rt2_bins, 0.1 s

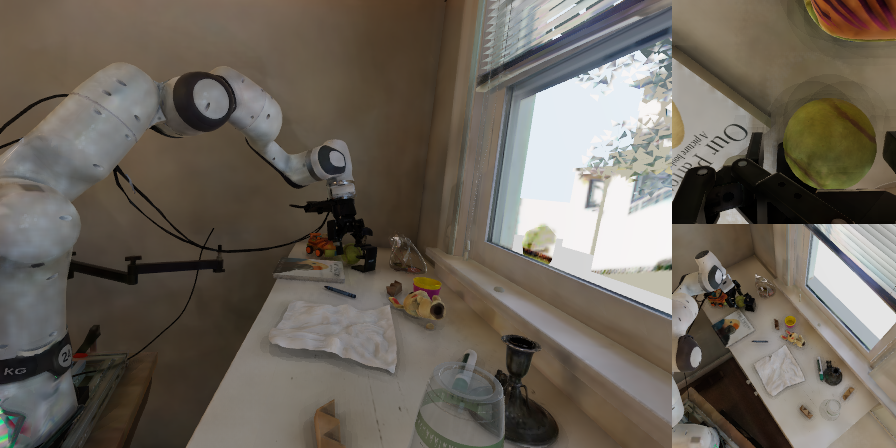R 647 325 34, 15 -27 -95, 87 50 -1, 88. Camera 303 -588 253, 30 94 -14, 95 -29 9

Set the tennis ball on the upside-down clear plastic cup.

0 128 128 128 128 128 128 1
